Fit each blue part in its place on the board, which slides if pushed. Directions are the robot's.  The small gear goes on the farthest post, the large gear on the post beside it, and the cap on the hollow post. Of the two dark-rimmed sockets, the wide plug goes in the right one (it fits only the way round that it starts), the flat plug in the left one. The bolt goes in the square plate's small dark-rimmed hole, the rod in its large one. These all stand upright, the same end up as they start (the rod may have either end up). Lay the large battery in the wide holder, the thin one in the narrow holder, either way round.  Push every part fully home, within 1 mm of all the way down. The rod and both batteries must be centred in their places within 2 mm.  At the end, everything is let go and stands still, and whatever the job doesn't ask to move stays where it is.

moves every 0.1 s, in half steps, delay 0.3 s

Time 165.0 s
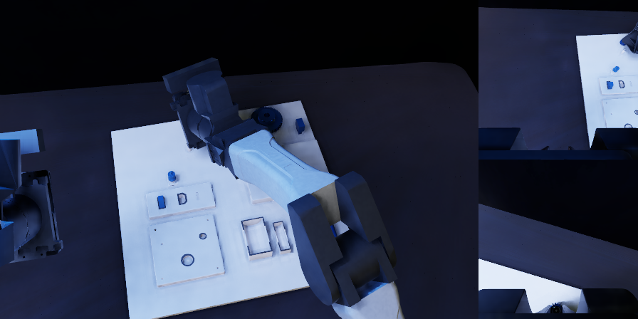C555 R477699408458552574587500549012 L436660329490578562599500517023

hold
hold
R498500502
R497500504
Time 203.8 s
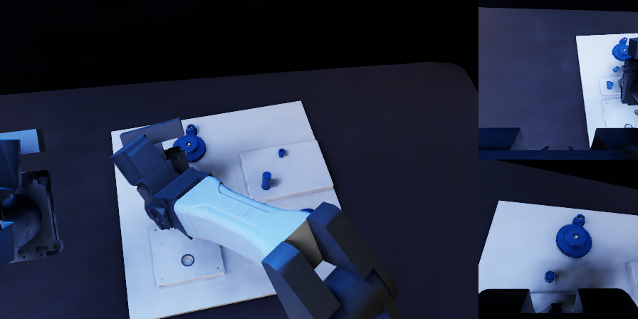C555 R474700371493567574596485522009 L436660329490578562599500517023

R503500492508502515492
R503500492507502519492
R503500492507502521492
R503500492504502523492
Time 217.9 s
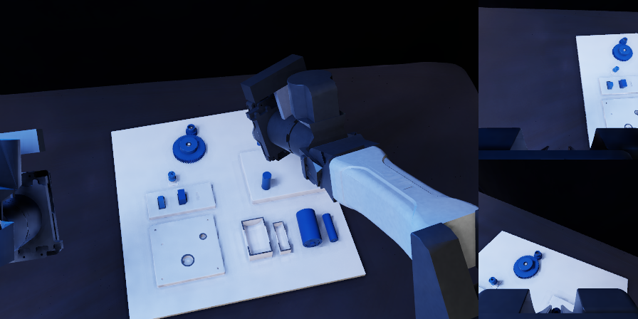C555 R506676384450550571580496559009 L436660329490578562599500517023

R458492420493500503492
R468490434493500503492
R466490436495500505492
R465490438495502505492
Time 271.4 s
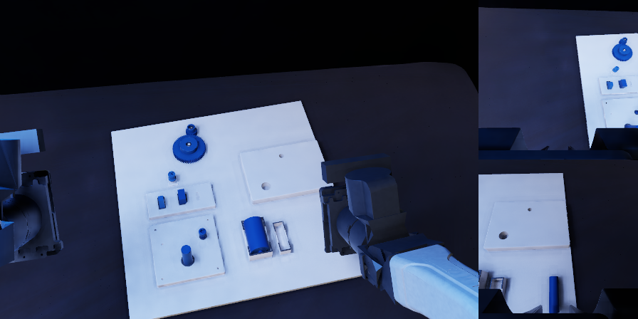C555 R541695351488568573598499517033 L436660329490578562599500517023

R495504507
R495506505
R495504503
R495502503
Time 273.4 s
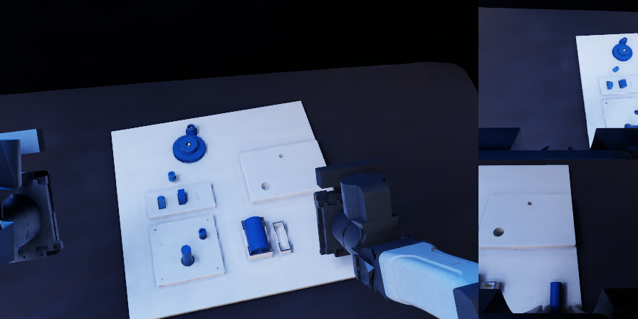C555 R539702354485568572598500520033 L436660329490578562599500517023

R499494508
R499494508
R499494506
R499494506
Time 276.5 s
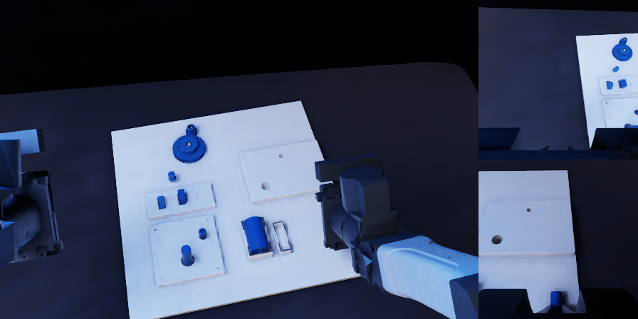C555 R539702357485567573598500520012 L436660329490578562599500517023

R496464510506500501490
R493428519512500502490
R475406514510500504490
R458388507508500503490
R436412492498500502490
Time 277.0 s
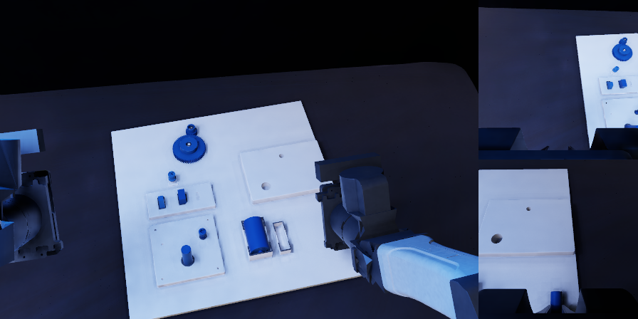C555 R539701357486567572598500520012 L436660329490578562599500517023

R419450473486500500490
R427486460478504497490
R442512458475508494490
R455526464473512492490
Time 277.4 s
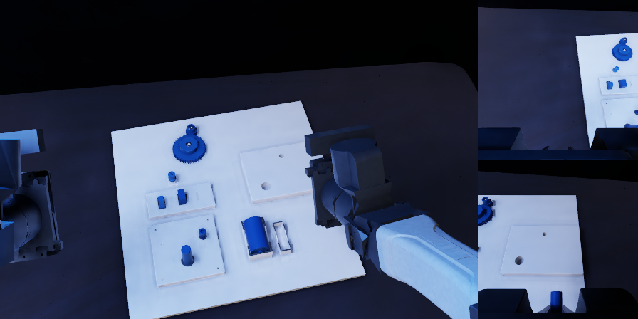C555 R531687360481565574597501524012 L436660329490578562599500517023

R464530470475512490490
R481520479483512493490
R497520483491512494490
R508522487495512495490
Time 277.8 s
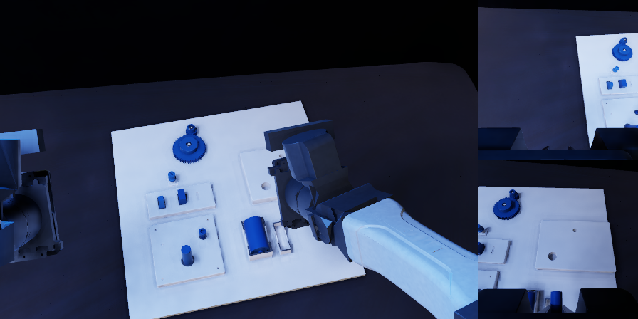C555 R519687356480573565596502527012 L436660329490578562599500517023

R508528487497510495490
R506530487497508495490
R506532485497508495490
R506532485497508495490
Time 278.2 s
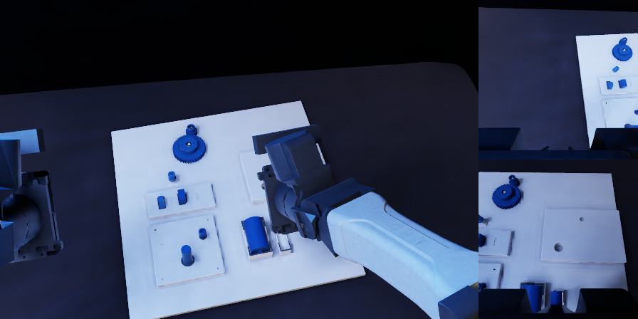C555 R517689353482577561597502525012 L436660329490578562599500517023

R506534485499508496490
R506534489501508496490
R503532492501506496490
R500526498504506499490
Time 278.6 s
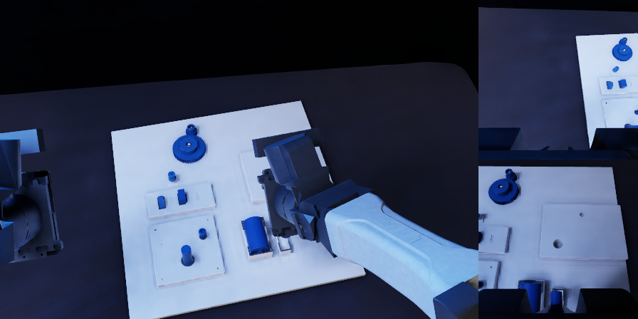C555 R517691352483579560597502525012 L436660329490578562599500517023

R500516502506506499490
R497510504508506499490
R497506506508506499490
R497506506508506499490
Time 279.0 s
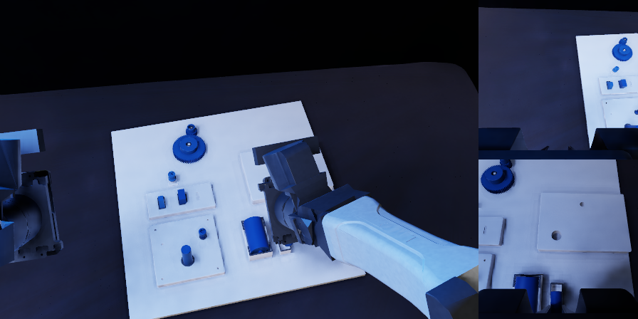C555 R518695351485581557597501525012 L436660329490578562599500517023

R497508506508506501490
R497506506506506501490
R499502506504506501490
R499498506
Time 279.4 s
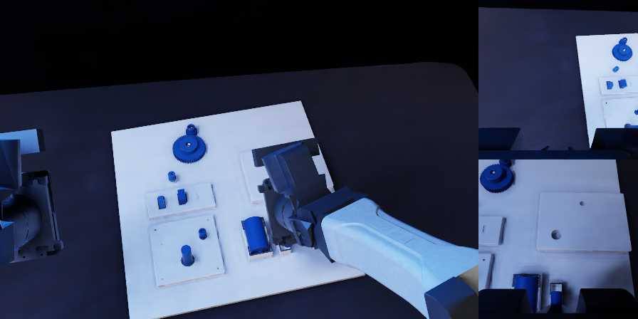C555 R518695350485580558597500524012 L436660329490578562599500517023

hold
hold
hold
hold
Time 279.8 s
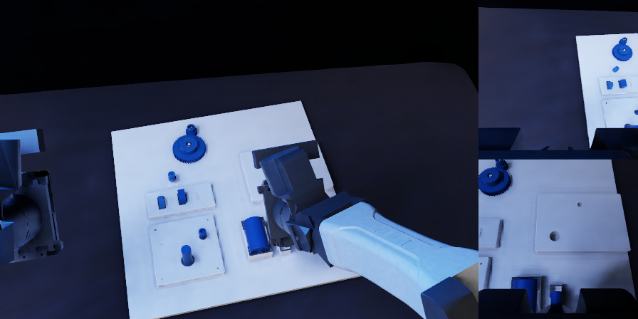C555 R518696351487579560598500522012 L436660329490578562599500517023

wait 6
R502508498
R505514497
R505518497
R504518501
R499512506
R499508508
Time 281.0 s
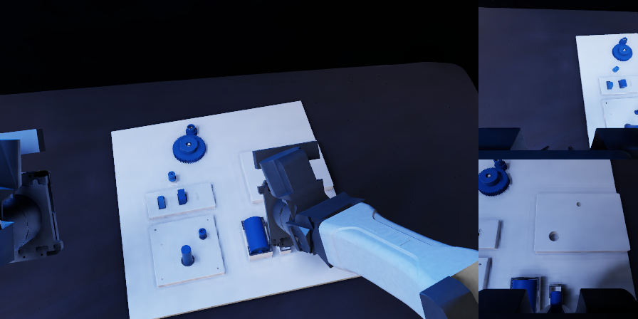C555 R518697351487579560598500521012 L436660329490578562599500517023

R501506508
R500506510
R502504512
R502502514
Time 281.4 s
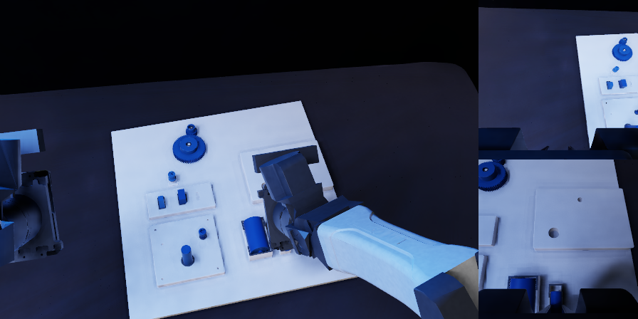C555 R518699351487579560598500521012 L436660329490578562599500517023

R501498516
R499498518
R497498518
R497498518
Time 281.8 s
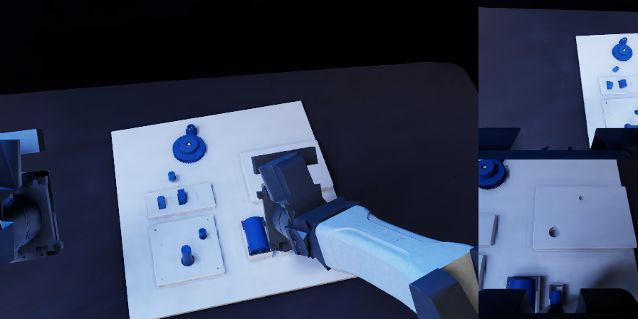C555 R518700351487580559598500521012 L436660329490578562599500517023

R497496518
R497496518
R497496516
R498496514
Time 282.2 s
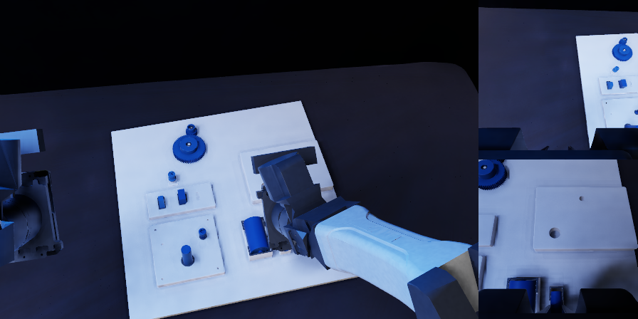C555 R518700351487579559598500521012 L436660329490578562599500517023

R498494512
R498494512
R498494512
R498494510
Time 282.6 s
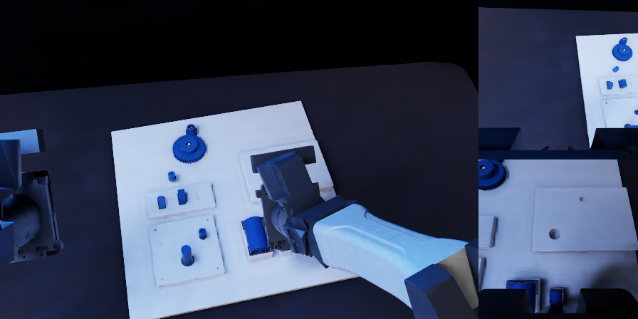C555 R518701352488580559598500521012 L436660329490578562599500517023

R499494508
R499494506
R499494506
R499494506
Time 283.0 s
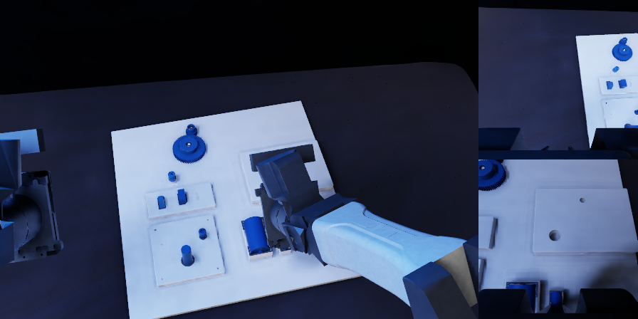C555 R518701352488580559598499522012 L436660329490578562599500517023

R499494506
R499494506
R499494506
R499494506
R499494506
R499494506
R499494506
R499494506
R499494506
R499494506
R499494506
R499494506504500503516
R499494506504500503516
R499494506504500501515
hold
R497502491
R498502489
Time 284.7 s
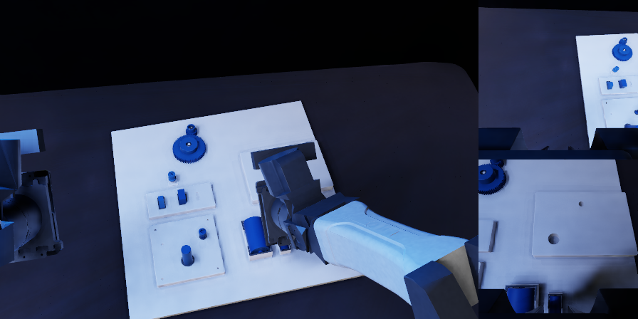C555 R518700354487579561598500521028 L436660329490578562599500517023

R500502490
R502504490
R498462500502500502500
R495422505507500505500
R500388502507500505500
R505364495506502503500
R544376479
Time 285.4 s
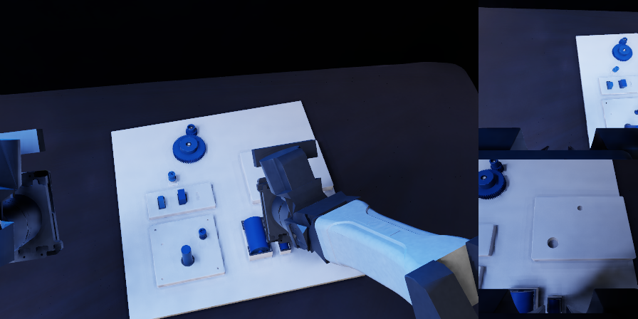C555 R518699355487578561598500521026 L436660329490578562599500517023

R582404458494504497500
R606442446489504492500
R608462446485504492500
R593472448487500494500
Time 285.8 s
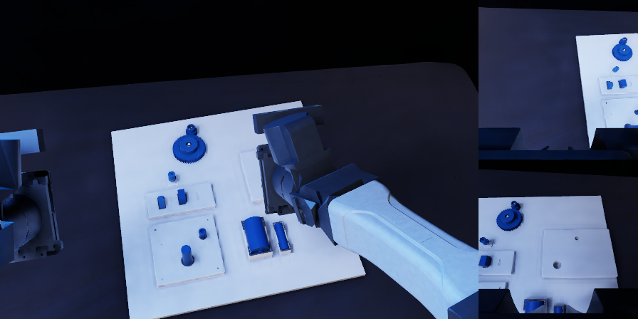C555 R517679358484572568598502521026 L436660329490578562599500517023

R562486451486496496500
R574468453490498496500
R592450454494498497500
R612424455498500498500
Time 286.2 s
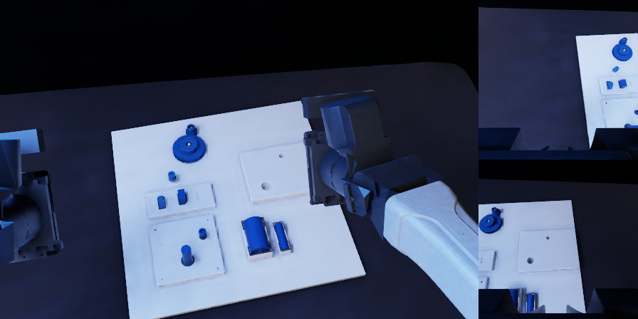C555 R533669356489572568599500516026 L436660329490578562599500517023

R614402459506500499500
R571434463500496500500
R532480463492492499500
R508522461482490499500
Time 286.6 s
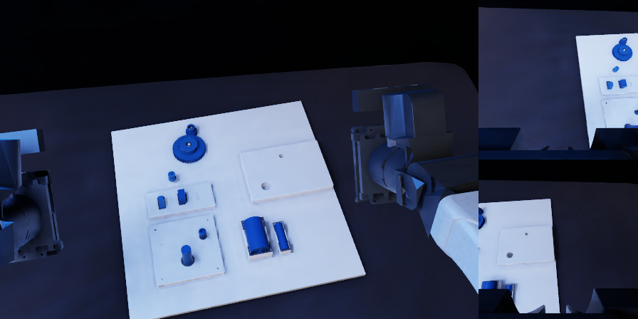C555 R549662353492572569599499512026 L436660329490578562599500517023

R500538460478492500500
R501538466480494501500
R505538468480496501500
R507542469480498501500
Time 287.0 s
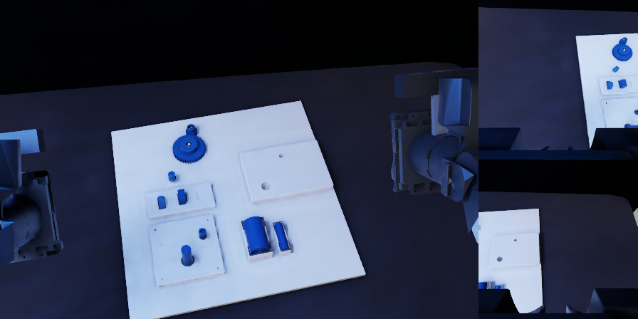C555 R557654352493570571599498513026 L436660329490578562599500517023

R509546469479500503500
R507544471479500503500
R505542470482498501500
R502540472482498501500
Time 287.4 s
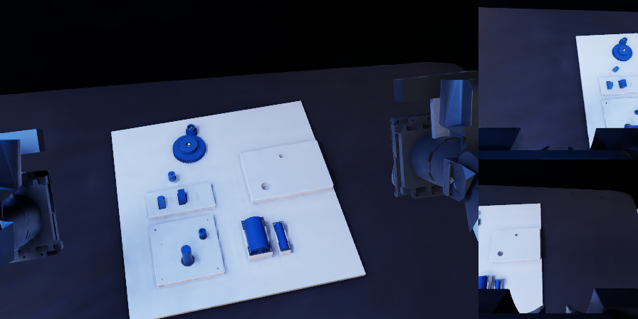C555 R558656351492572569599498514026 L436660329490578562599500517023

R500538472482498501500
R500538472482500501500
R500538472482500501500
R500532476486500502500
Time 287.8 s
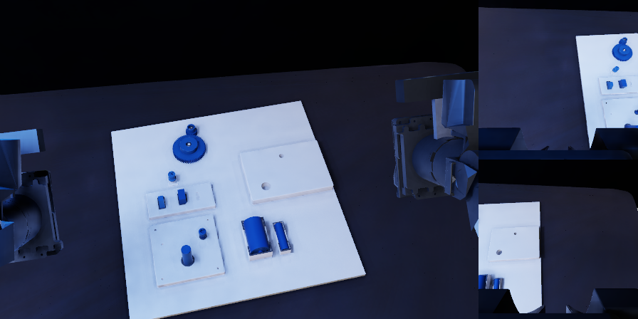C555 R558656351492572568599498515026 L436660329490578562599500517023

R501524482489500502500
R500510490
hold
hold
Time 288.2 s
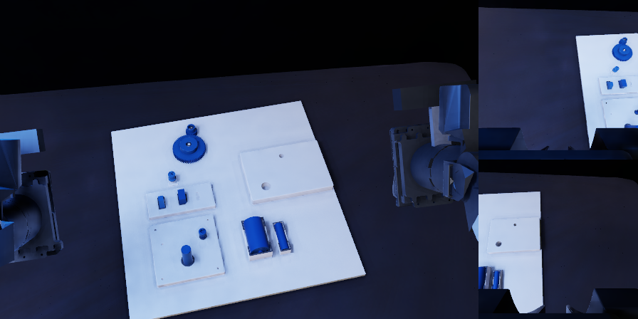C555 R558660348491577564599499515026 L436660329490578562599500517023

R500498502
hold
R500498502
R499496504
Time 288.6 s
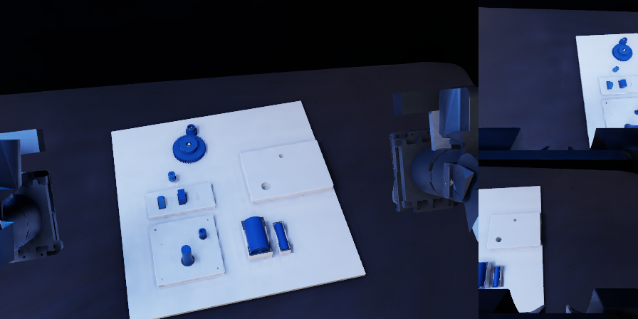C555 R558661347491578562599500515026 L436660329490578562599500517023

R499496504
R499496504
R499496504
R499496504
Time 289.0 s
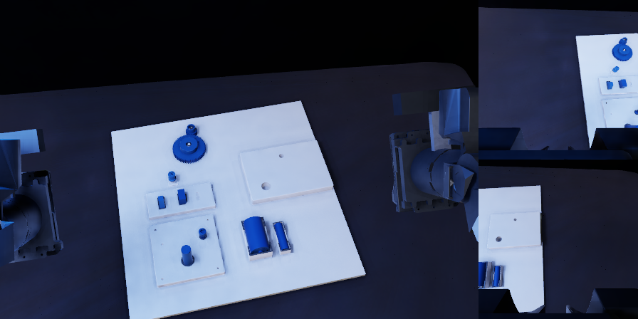C555 R558661346491578562599500515026 L436660329490578562599500517023

R499496504
R499496504
R500496502
R500496502
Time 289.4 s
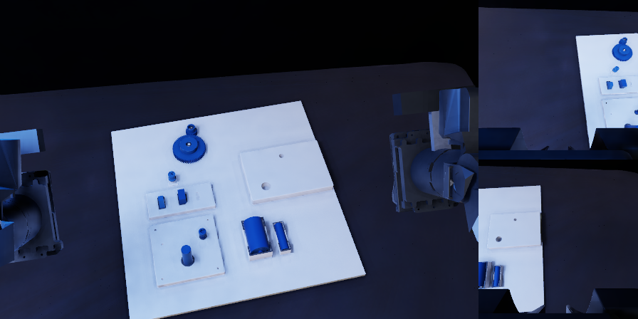C555 R558661346491578562599500515026 L436660329490578562599500517023

R500496502
R500496502
R500496502
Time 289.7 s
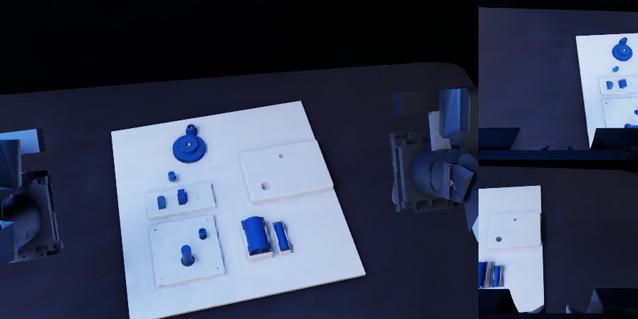C555 R558661346491578562599500515026 L436660329490578562599500517023

R502496502
R500496502
R500498502
done
